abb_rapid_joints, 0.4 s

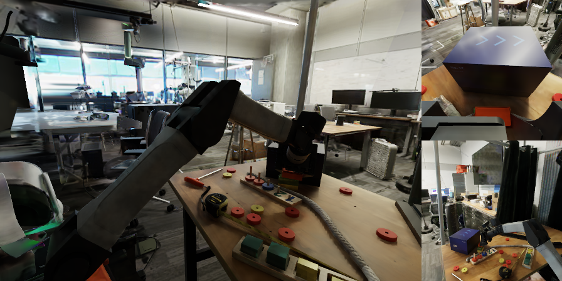R joints -9 139 117 -13 -34 -18, 633 -15 59, 75 45 -48, 48 -88 -6, 60. Camera -2 -329 316, 64 74 -22, 76 -65 1
MoveAbsJ [-8.9,139.4,117.1,-13.1,-33.9,-17.8], vmax, fine, tool0;
g_MoveTo 60.2;

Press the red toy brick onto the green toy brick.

MoveAbsJ [-8.8,139.3,116.8,-13.3,-37.8,-19.1], vmax, fine, tool0;
g_MoveTo 20.0;
